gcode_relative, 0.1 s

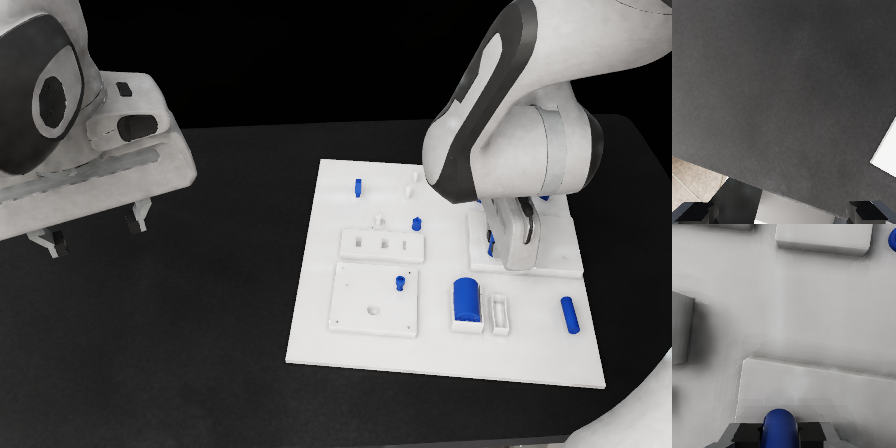R 485 -267 40, -9 0 -100, 100 -3 -9, 15. L 334 190 256, 0 -1 -100, 33 -94 0, 58. Camera -121 3 710, 70 -6 -71, -8 -100 0

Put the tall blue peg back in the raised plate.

T1 G91 G1 X-0.6 Y0.0 Z-1.9 A0.0 B-0.4 C0.1 S0.0
T2 G91 G1 X0.0 Y0.0 Z0.0 A0.0 B0.0 C0.0 S57.7
